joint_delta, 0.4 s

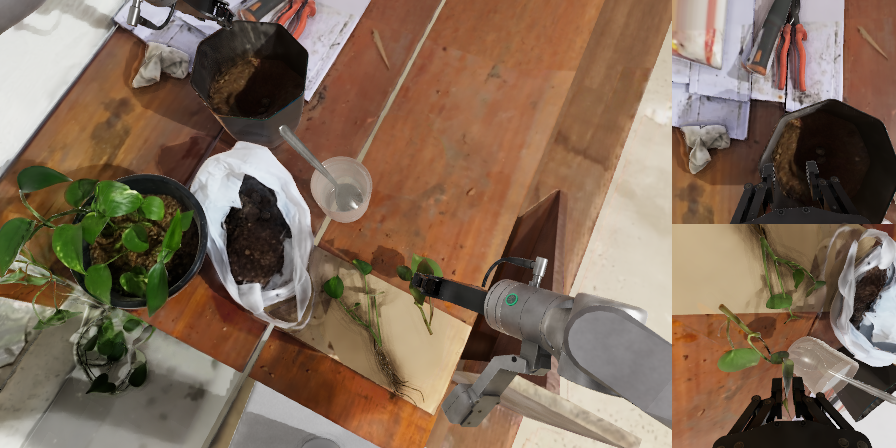R joints 97 48 -116 -114 -33 -19 26, 370 -22 131, 18 56 -81, -25 82 51, 10. L joints -114 48 124 -67 -131 54 22, 599 377 221, 44 0 -90, 1 -100 0, 32. Camera 217 48 769, 28 10 -95, 36 -93 0

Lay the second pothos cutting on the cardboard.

R509580474423438464472497 L500500500500500500500501
